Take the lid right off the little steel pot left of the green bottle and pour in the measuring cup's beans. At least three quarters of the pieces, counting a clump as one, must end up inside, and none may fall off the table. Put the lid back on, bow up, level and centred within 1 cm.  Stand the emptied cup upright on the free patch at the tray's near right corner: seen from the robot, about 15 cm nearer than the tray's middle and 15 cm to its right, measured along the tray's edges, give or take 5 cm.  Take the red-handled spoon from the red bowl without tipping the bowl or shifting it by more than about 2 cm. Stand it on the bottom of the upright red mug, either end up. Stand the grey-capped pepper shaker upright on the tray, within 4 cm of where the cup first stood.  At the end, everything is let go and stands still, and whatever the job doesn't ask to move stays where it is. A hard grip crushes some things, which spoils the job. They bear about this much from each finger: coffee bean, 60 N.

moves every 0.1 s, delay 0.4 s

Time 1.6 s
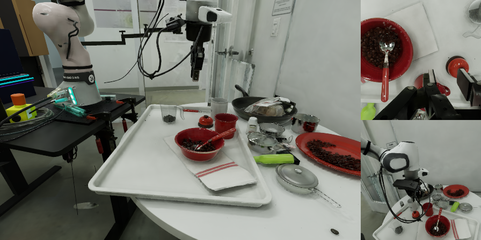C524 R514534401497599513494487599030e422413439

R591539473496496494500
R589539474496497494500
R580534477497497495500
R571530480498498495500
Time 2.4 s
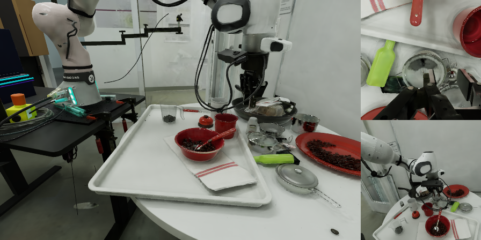C524 R559555389506600502487499599030e454444432

R510500498
R507499500
R505499500
R503499500
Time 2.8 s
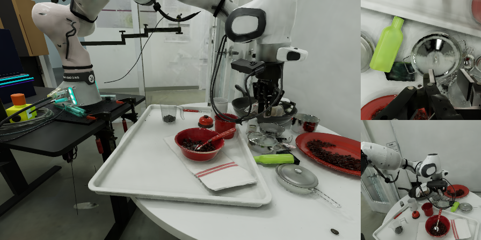C524 R569560385508600500485501599030e460457430

R502500500
hold
hold
hold
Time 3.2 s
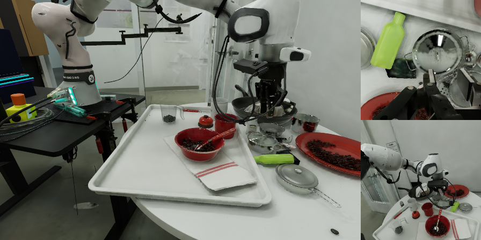C524 R571560385508600500485501599030e461459429

hold
hold
hold
hold
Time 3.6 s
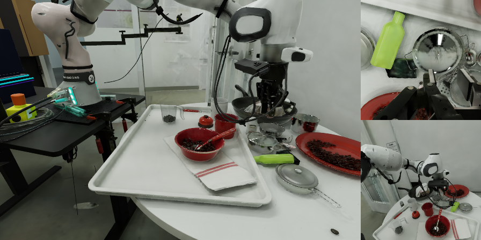C524 R571560385508600501486500599030e461460428

R500506500500498499500
R501512500500496499500
R502526501500492498500
R504539500501488496500
R506543498500488496500
R506542496500489496500
R507535496500492496500
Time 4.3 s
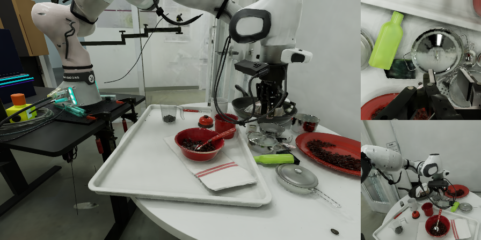C524 R571561385508600502485499599030e461461428

R508529497499494496500
R508523497499496496500
R508520497499497497500
R507513498499497497500
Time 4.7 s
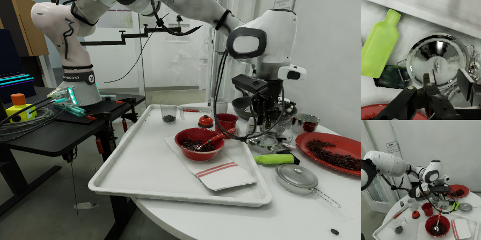C524 R571573386508600504476498597030e462467426

R507507497499497497500
R506503497499497497500
R506501497499497497500
R505501497499497497470
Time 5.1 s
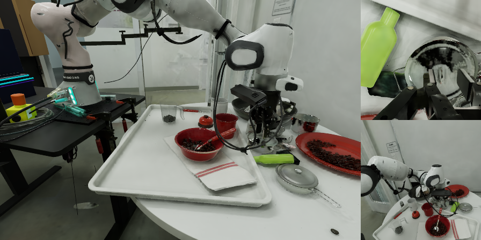C524 R571580386509600504474498597030e463472425

R505502498500498497470
R504502498500498498472
R502502499500499499481
R501501499500499499490
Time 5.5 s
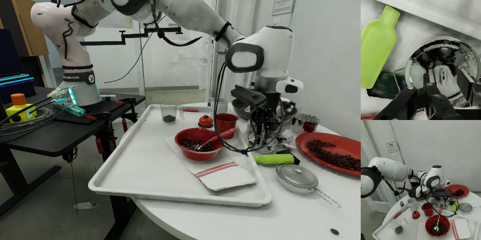C524 R572581386509599504474499596029e463473425

hold
R500493501
R499486501
R497473494
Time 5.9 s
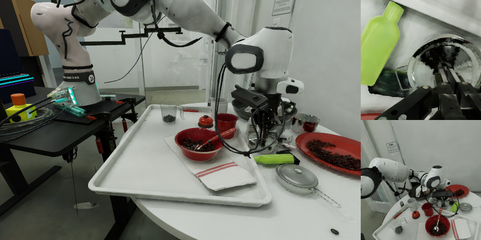C524 R573581385511599504472499596003e463474425

R494460488500502501498
R485452468500503501498
R475449451501504502498
R460452438501506504498
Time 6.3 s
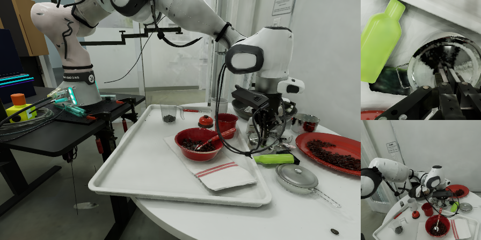C524 R574581385512599504472500596003e463473425

R448456434501507504498
R433464443501507504498
R421470456502507504498
R409477471502507504498
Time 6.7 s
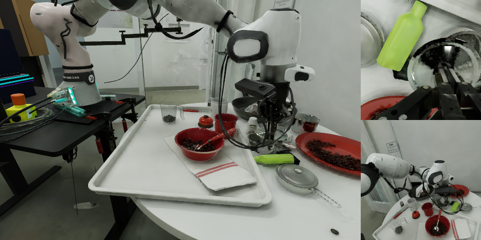C524 R573570375515599502474502597003e461468422

R401481481502507503498
R395485491502507503498
R390487498502507503498
R388490503501507502498
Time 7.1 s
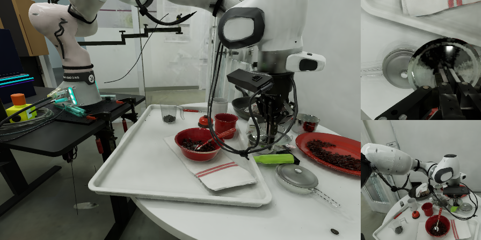C524 R559561353514599501481501598003e455459415

R388491505501507502498
R389498507501507501498
R392503507502507501498
R407516508502507500498
